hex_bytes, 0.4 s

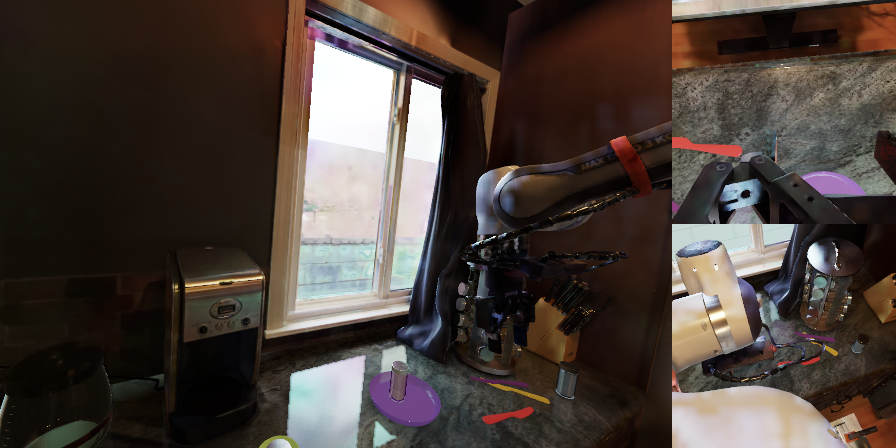R 358 259 493, 10 98 -18, -91 2 -41, 74. Camera 528, 1 10 100, 100 -8 0

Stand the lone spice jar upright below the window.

76753F8978047C37AE2AA
